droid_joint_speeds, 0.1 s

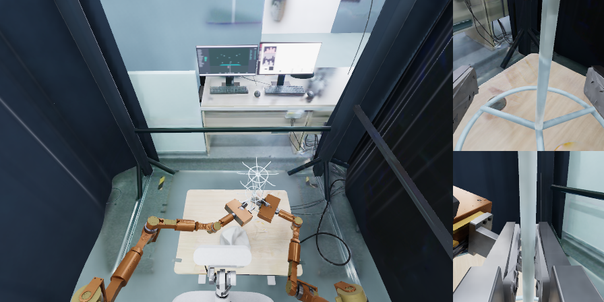R joints 159 -93 -51 -67 72 78 -89, 609 -158 293, 48 88 -1, 88 -48 -4, 6. L joints -17 80 16 -66 27 32 -115, 603 -143 249, 64 -70 -31, -74 -67 -1, 55. Camera -45 -28 1450, 68 3 -73, 2 -100 -2

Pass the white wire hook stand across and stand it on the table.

[0.00, 0.00, 0.00, 0.00, 0.00, 0.00, 0.00, 1.00, 0.00, 0.05, 0.00, 0.08, 0.01, -0.04, -0.03, 0.35]
